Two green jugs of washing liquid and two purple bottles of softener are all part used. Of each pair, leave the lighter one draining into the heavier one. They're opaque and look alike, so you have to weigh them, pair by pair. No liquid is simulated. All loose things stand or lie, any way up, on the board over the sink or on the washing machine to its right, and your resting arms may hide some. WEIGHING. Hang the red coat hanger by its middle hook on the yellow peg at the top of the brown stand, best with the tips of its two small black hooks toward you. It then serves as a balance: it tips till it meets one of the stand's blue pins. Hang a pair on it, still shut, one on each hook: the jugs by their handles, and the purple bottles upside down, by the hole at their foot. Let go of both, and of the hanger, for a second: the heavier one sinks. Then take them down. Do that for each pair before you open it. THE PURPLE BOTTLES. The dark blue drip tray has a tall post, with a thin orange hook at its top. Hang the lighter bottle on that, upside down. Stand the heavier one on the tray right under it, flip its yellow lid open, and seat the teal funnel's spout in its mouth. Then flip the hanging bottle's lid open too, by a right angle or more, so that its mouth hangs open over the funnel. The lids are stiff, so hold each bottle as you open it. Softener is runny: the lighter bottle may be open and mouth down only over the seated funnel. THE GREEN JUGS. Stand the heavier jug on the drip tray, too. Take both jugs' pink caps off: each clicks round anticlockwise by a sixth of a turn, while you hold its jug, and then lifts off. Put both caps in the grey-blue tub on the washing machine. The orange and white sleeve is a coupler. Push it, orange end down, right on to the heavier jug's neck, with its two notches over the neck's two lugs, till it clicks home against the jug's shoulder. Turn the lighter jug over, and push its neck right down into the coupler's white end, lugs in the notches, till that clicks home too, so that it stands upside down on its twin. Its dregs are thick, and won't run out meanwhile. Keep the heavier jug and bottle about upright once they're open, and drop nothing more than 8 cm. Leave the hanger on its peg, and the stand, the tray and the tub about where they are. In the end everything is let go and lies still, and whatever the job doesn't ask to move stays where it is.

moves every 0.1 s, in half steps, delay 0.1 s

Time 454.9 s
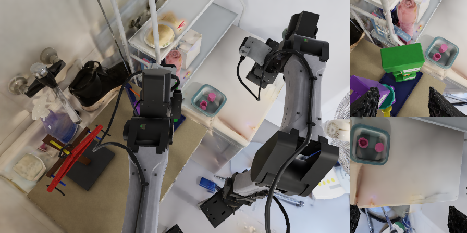C567 R568651351488586550548461579083 L495641319504570571600502492048

L456486448506490501500
L453506449502488501500
L440528439497484501500
L454512452502488501500
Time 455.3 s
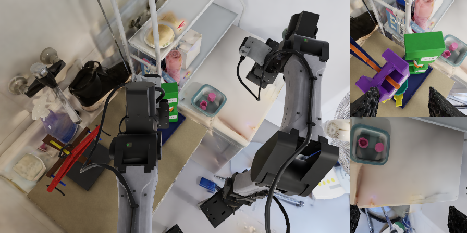C567 R568651351488586550548461579083 L486643312498571570600502501048

L460514457502490501500
L461522458499490502500
L453540453495486502500
L465524465499490502500
